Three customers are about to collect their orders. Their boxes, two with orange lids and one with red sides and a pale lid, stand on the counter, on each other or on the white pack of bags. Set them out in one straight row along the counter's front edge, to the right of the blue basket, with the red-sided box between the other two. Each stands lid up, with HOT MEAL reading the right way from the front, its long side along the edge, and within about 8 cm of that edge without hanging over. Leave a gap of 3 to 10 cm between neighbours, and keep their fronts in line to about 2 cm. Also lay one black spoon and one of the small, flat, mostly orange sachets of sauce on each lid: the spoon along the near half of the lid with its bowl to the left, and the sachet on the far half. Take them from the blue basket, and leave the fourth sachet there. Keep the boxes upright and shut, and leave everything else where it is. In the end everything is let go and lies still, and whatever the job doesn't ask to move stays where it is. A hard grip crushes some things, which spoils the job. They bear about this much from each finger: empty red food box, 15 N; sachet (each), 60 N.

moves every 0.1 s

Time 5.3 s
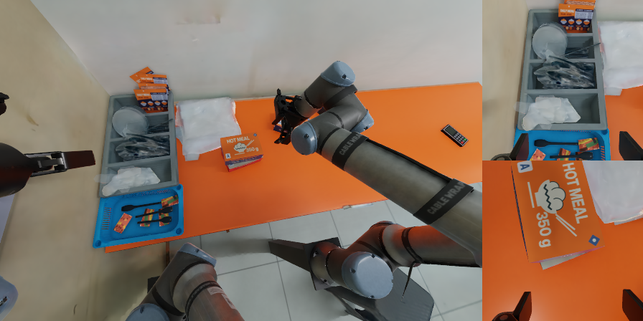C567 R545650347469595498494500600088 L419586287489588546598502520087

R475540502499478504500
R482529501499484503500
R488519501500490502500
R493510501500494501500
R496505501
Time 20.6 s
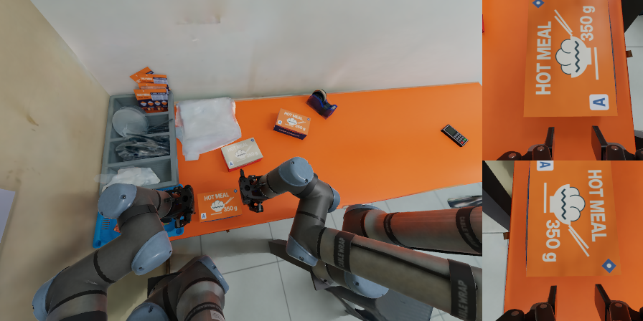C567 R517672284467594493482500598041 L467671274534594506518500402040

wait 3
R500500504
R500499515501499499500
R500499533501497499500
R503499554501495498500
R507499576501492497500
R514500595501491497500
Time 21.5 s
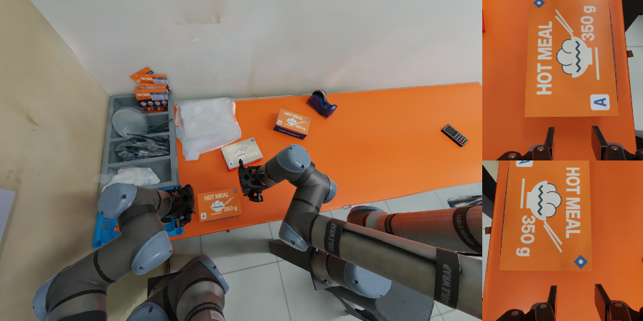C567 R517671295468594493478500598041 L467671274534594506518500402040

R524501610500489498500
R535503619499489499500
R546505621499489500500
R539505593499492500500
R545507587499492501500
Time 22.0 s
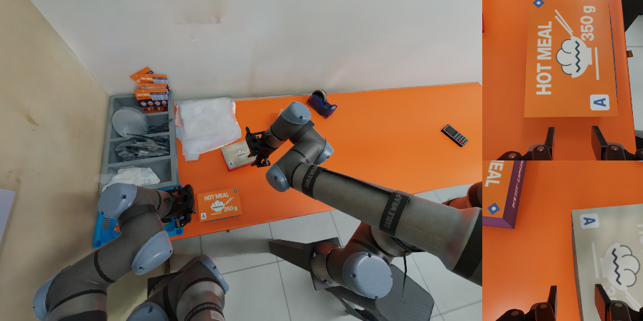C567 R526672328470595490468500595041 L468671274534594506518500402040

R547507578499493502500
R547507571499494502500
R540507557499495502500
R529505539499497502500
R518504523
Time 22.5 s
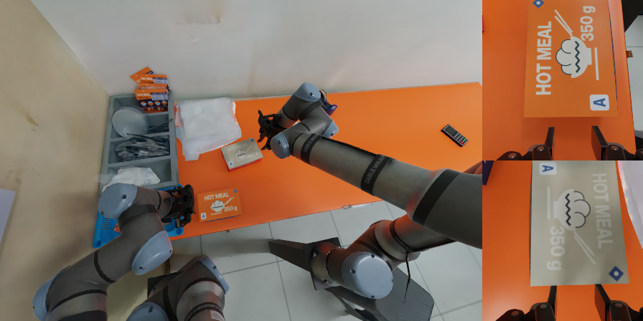C567 R538673347469594487462500593041 L468671274534594506518500402040

R510503511
R505502505
R503502502
R501501501
hold
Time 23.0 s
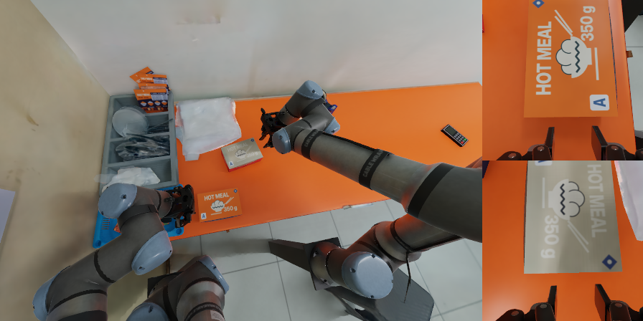C567 R540674349468594487462500592041 L468671274534594506518500402040

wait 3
L499499504
L499496515499498501500
L500493532499496502500
L504490554499494502500
L511490574499492502500
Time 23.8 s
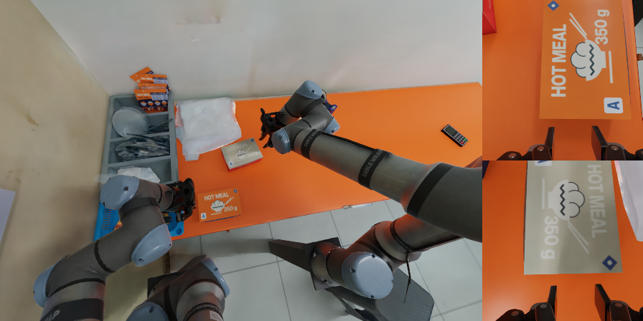C567 R540674349468594486462500592041 L468670280533594507521500402040

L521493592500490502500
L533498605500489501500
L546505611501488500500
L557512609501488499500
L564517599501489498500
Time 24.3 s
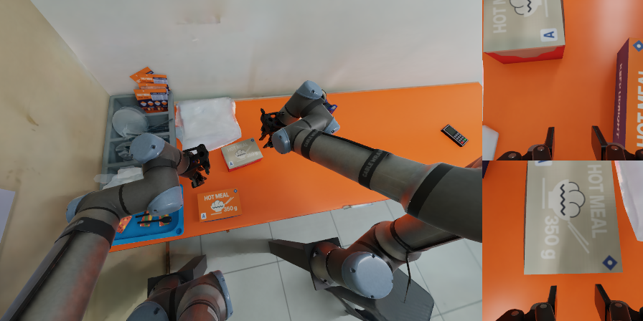C567 R540674349468594487462500592041 L477669310531595510532500405040

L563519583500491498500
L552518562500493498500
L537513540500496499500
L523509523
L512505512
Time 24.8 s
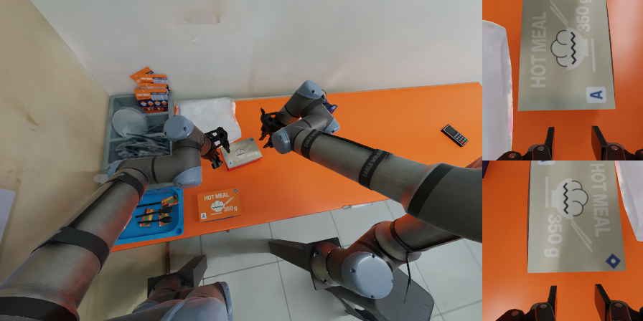C567 R540674349468594487462500592041 L491673328532594513538500407040

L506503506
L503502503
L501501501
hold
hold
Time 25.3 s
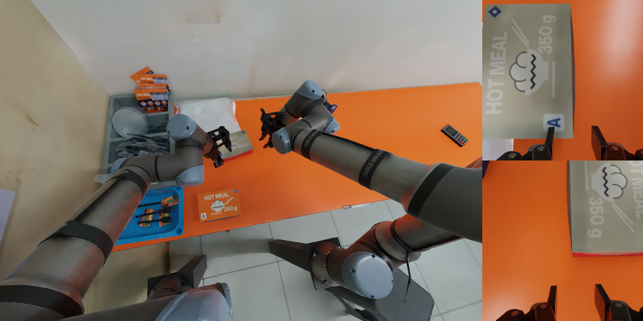C567 R540674349468594487462500592041 L492674329531594513538500407040

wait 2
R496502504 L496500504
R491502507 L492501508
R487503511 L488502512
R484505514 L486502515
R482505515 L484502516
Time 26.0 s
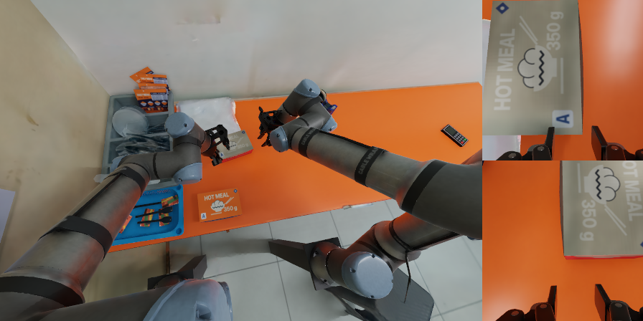C567 R538674351468594487462500593041 L490674332531594513538500408040

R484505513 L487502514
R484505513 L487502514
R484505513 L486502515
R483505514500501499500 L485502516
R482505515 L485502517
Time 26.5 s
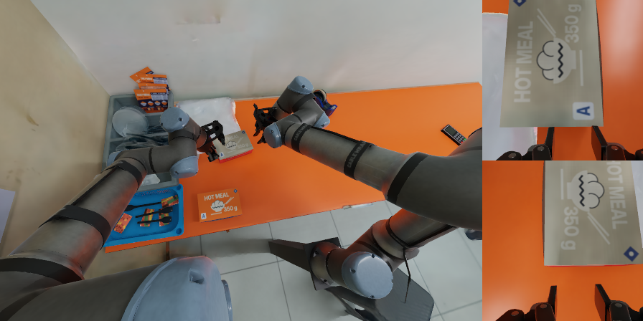C567 R533675356468594487462500593041 L485675336531594513538500408040

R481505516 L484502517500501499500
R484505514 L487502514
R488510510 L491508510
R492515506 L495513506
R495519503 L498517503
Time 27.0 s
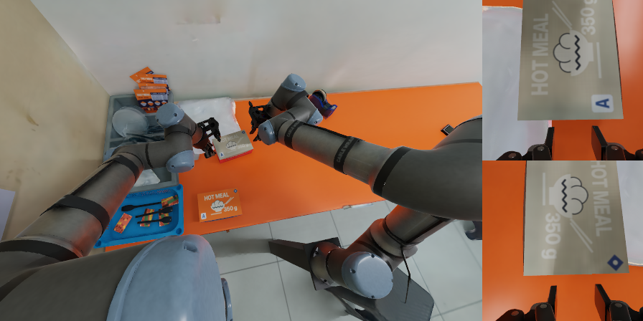C567 R529677359468594487463500593041 L482677340532594513537500407040

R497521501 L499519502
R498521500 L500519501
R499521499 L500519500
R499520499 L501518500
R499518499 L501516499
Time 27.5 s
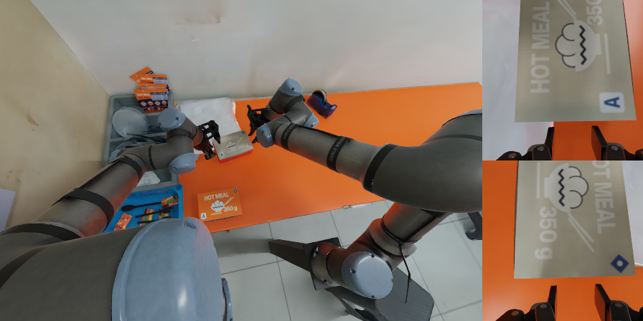C567 R528682360468594487463500593041 L482682340532594513537500407040

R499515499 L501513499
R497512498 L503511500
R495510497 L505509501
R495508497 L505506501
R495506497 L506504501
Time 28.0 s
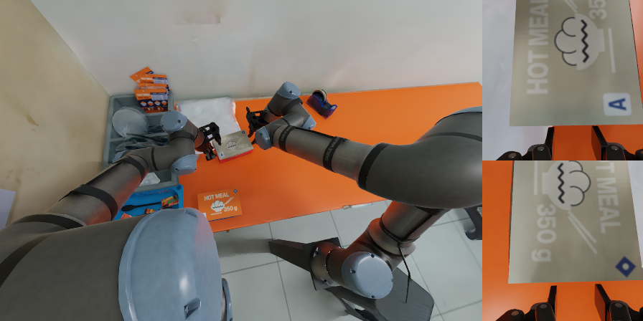C567 R527685359468594487463500593041 L482685341532594513537500407040

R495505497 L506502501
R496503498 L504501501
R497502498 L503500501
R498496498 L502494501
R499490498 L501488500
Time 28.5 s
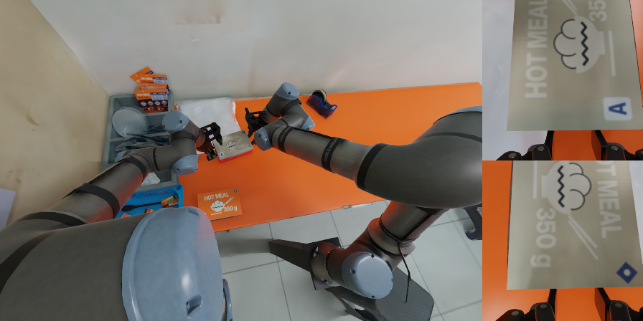C567 R526686359469594487463500593041 L483685341532594513537500407040

R499485499 L501482500
R498485499 L501483500
R498488500 L501487500
R498492500 L501491500
R498495500 L501495500
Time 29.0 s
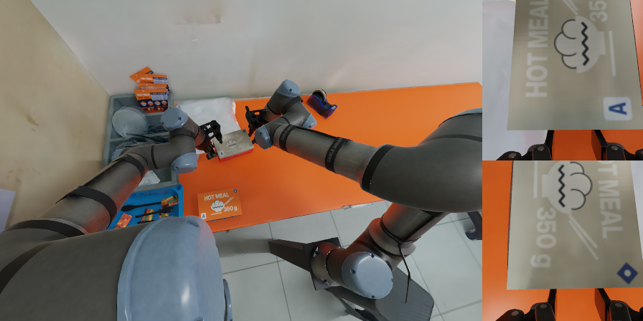C567 R526683358469594487463501593041 L483682341532594512537500407040

R498497500 L501496501
R498498500 L501497501
L501498501
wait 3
R500494500 L501493500
R500488500 L501487500
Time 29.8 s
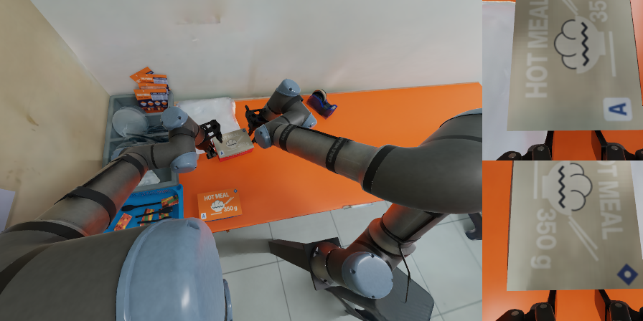C567 R526682359469594487463500593041 L483681341532594513537500407040

R500483500 L501482500
R500479500 L501478500
R500480500 L501479500
R500480499 L501479499
R500480498 L502479499
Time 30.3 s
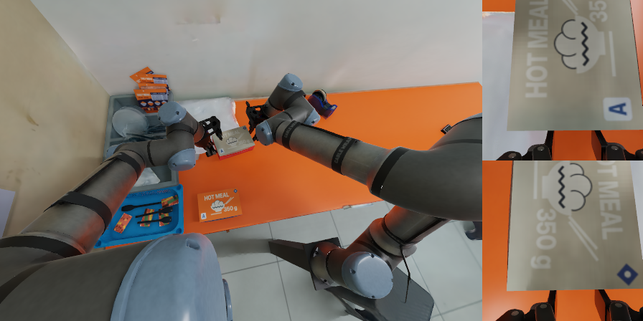C567 R526676359469594487463500593041 L483675341532594513537500407040

R502482496 L503481497
R503483495 L504482496
R504486492500501501500 L505484494
R506488490 L507487492500501500500
R508492487 L509490490
